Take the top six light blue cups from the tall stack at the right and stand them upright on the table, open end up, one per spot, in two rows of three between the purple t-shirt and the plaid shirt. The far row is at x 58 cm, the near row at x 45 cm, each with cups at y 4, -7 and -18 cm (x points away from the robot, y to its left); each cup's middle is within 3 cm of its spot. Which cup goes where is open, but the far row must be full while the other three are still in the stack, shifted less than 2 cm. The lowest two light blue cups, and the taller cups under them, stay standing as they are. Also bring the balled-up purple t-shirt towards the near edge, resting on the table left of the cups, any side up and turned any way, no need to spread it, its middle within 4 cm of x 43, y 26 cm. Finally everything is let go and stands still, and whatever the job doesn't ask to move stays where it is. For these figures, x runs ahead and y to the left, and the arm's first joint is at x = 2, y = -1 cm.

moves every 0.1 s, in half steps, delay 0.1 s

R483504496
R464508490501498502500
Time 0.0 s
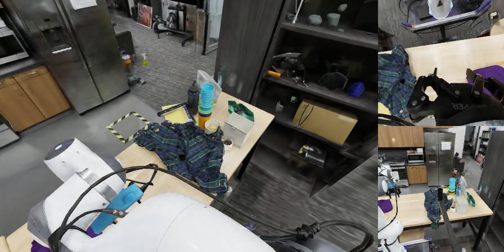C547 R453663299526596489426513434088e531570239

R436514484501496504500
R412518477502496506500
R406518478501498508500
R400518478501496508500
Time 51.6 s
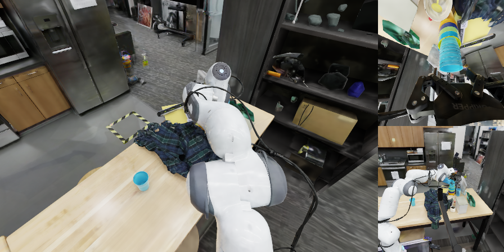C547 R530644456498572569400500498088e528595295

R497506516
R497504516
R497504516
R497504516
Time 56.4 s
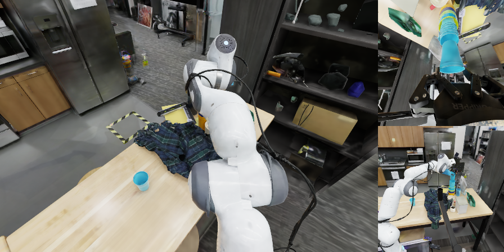C547 R530619458498571570400500497074e529596296

hold
hold
hold
hold
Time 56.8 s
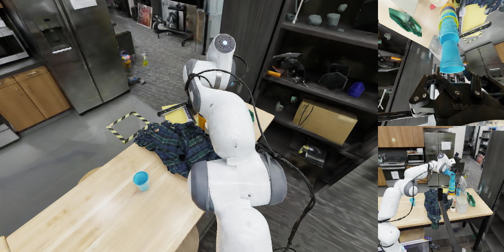C547 R529619458499571570400500498074e528596296

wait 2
R487500483
R472500466
R455502442
R444504421501502502490
R440504403
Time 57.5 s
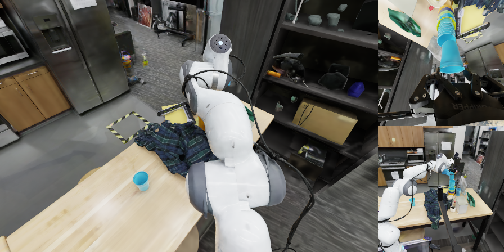C547 R525619457500571570400501498074e527594294

R457506414
R458512407
R460516404499502503490
R450522397
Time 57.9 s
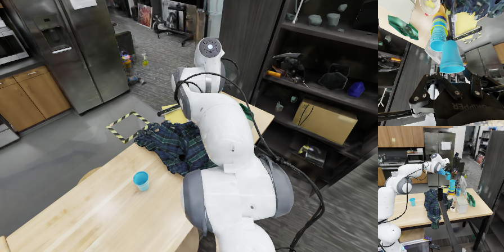C547 R518618448501571571400501500074e524587286

R455520408
R449524406501502504490
R451526403
R446530396
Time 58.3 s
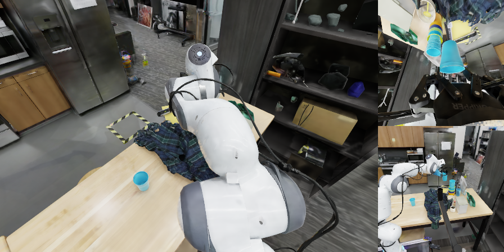C547 R511620439503571570400502502074e524581278

R453528409501500504490
R452528407
R449530404500500506490
R443532400500500506490
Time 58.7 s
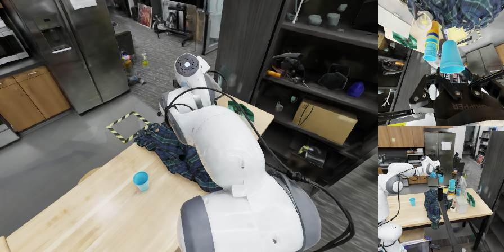C547 R504624430505571570400502505074e524577270

R450528412
R449526410502498506490
R448528406501500504490
R441530400
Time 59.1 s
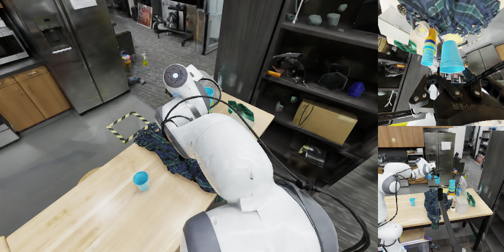C547 R498627421506571570400502507074e525575265

R447526411
R444528408500498506490
R445528405500500504490
R440532399
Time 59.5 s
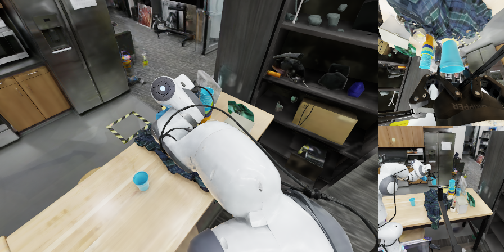C547 R490631413508570571400502509074e527573259

R450528408497500503490
R449528406
R451526403497502503490
R444530397
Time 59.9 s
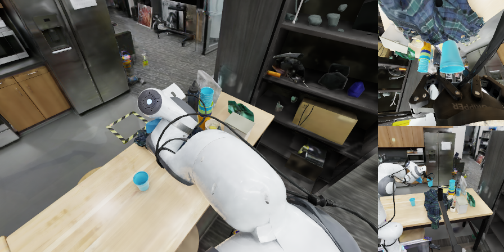C547 R482635403508570571401501511074e529572254

R453526409
R452526407498500501490
R453528404498502501490
R447530398
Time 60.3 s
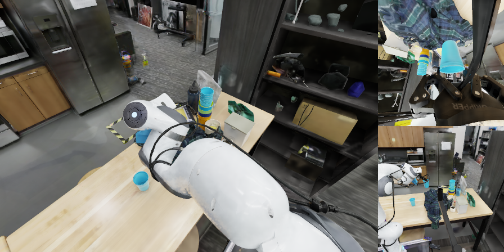C547 R474638393510570570401500513074e529571251

R455526410
R455526410498500501490
R457528407500502500490
R450532401
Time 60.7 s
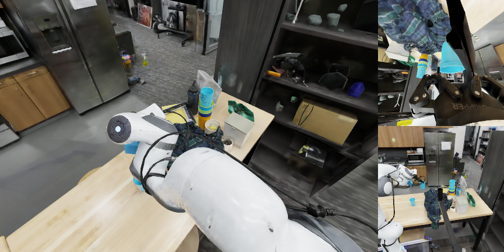C547 R467642384511570570401500515074e530571248

R459528413
R458528411497500499490
R458526411497502499490
R451530403
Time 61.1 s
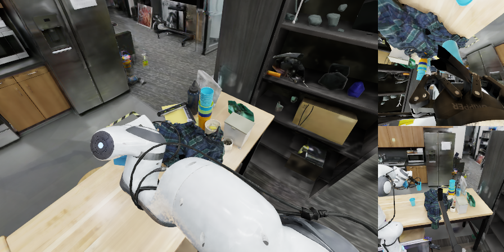C547 R459646374512570570402500518074e529570246

R459526415
R459526415500500500490
R461528414
R456530406499502498490
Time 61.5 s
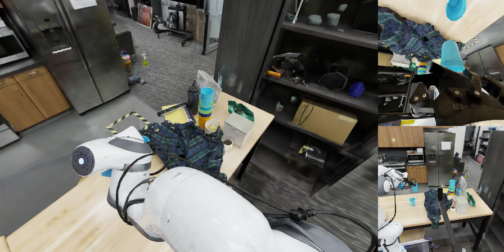C547 R451649365513571569402499520074e528570245

R464526417
R462530416
R460534417
R454540413499500498490
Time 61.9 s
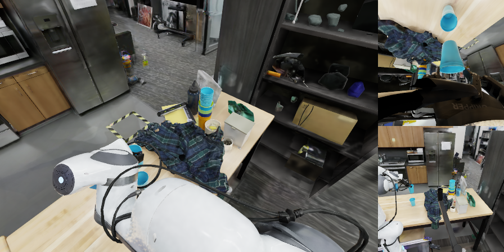C547 R445652355515570570402499521074e527570243

R461538425
R460548428
R461558429497500499490
R459568426
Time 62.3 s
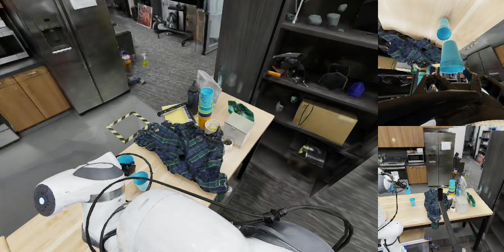C547 R438656346515570570403499523074e524571243

R468558437
R472568442
R476578449
R476590449
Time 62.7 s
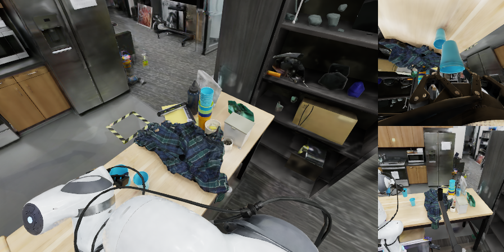C547 R432664339516571569403499524074e520571245

R481578456
R486584463
R492590469
R493600471
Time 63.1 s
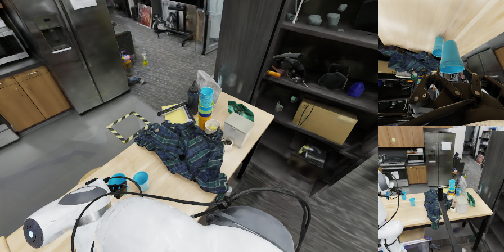C547 R429675335517570569403499524074e515573248

R494588472
R494590472496496500490
R495584476496494500490
R495580476496494501490
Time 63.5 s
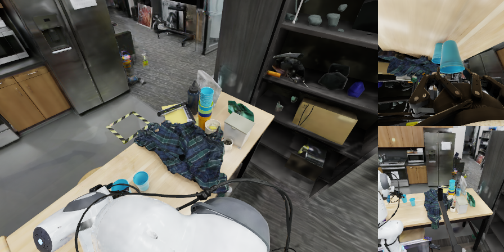C547 R429686334518569570403500525074e510575253

R496574478496494501490
R496564478494494502490
R497546480494494502490
R497538480494494502490
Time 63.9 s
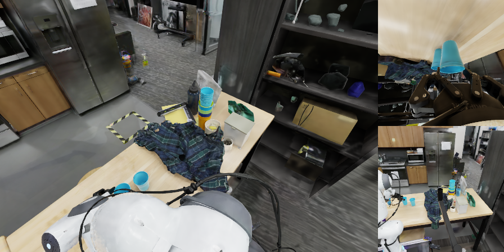C547 R429696334518569570403500525074e505577256

R497532482494494502490
R497532482494494502490
R497534482494494500490
R497534482496494500490
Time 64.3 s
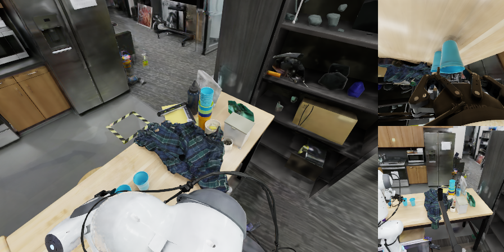C547 R429699334518569570403500525074e504578257

R495534481496494500490
R495532481494494502490
R493524481494494502490
R494518483494494502490
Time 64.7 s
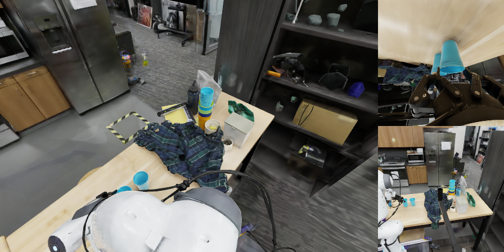C547 R429702334518569570403500525074e502579259

R494512483494496502490
R494512483494496502490
R493512481494494502490
R496510484496496500490
